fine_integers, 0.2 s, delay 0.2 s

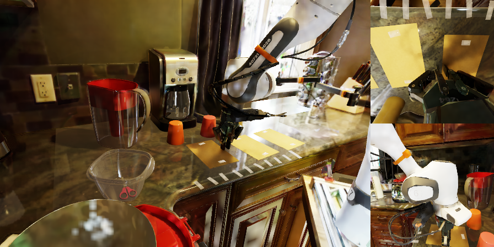R 427 -183 15, 3 3 -100, 69 73 5, 18. Camera 326 593 416, 31 -87 -37, -94 -35 4
42700,-18294,1473,11538,28982,629,1809

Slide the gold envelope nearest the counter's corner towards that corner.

45516,-15148,1000,11278,29179,593,1790
